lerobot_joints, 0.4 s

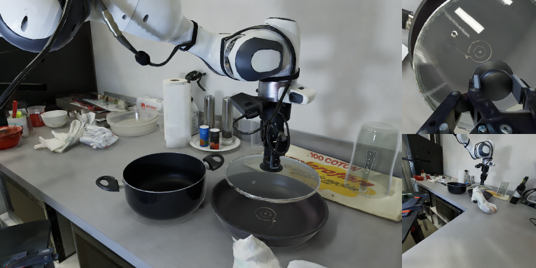R joints 1 44 0 -69 -1 116 17, 759 20 172, 2 0 -100, 26 97 0, 46. Camera 329 -525 499, 36 86 -35, 92 -39 0
{"j1.pos": 1.4, "j2.pos": 44.4, "j3.pos": 0.0, "j4.pos": -69.4, "j5.pos": -0.9, "j6.pos": 115.6, "j7.pos": 17.0, "grip.pos": 52}

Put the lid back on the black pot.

{"j1.pos": 8.2, "j2.pos": 22.9, "j3.pos": -0.1, "j4.pos": -99.9, "j5.pos": -1.2, "j6.pos": 123.5, "j7.pos": 28.3, "grip.pos": 6}
